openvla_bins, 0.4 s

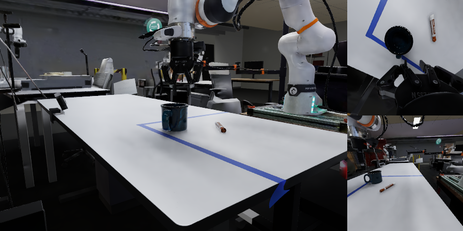R 27 -76 801, 1 99 13, 94 4 -35, 48. Camera 218, -1 -98 -19

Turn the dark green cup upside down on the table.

111 135 127 138 133 126 138
